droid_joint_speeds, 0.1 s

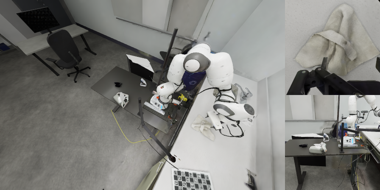R joints -37 -5 33 -143 5 138 -46, 30 454 181, -1 -2 -100, -78 -62 2, 87. Camera 525 22 976, -45 -27 -85, -53 85 1

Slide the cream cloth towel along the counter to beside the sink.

[-0.30, 0.07, 0.20, -0.03, -0.10, 0.13, -0.26, 0.01]
